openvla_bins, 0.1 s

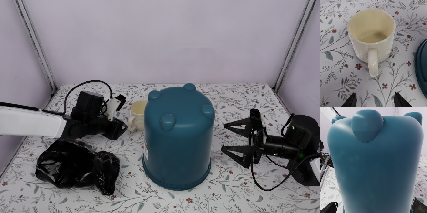R 197 90 628, -95 -16 28, 32 -60 74, 94. L -148 68 792, 44 7 89, 81 39 -43, 47. Camera 651, -1 -77 -64

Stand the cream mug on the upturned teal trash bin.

128 128 128 128 128 128 255 128 128 128 128 128 128 124
